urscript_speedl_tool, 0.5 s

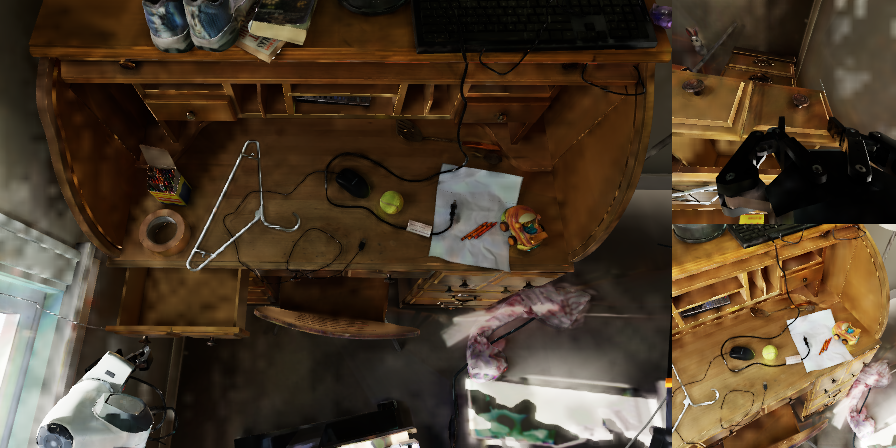R -513 1084 58, -8 87 48, -99 0 -16, 62. Camera 1222, 0 94 35, 100 0 0

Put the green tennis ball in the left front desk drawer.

speedl(in_tool([-0.162, -0.146, -0.120, 0.01, 0.21, 0.03]), a=5)
rq_move(73)
